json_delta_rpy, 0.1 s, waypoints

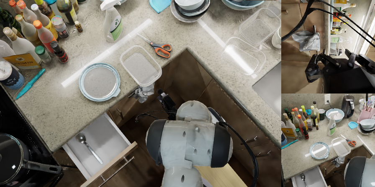R 448 -305 31, 99 -5 -9, 9 1 100, 85. Camera 221 -22 1258, 22 -17 -96, -62 -78 0

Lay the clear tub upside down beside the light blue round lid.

{"arm": {"position": {"x": 6.3, "y": -9.1, "z": 1.9}, "rotation": {"roll": 0.4, "pitch": -5.1, "yaw": -3.5}}}
